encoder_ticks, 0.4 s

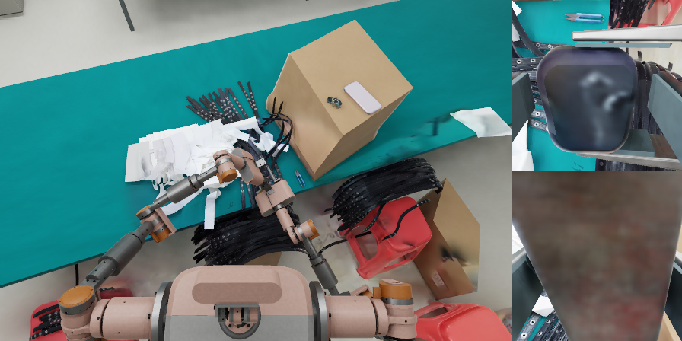R joints 107 -87 -119 -98 -10 29 -6, 545 -77 283, 93 35 -11, 37 -82 43, 54. L joints -138 -101 148 -81 -37 80 -2, 548 -70 298, 23 -50 -84, -91 -41 0, 64. Camera -37 -23 1419, 47 -2 -88, -1 -100 2
3261,1061,695,930,1937,2381,1984,54,479,904,3730,1126,1630,2956,2027,64

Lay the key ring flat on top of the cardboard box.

3271,1071,709,923,1960,2394,1991,14,435,951,3719,1029,1575,3027,1980,62
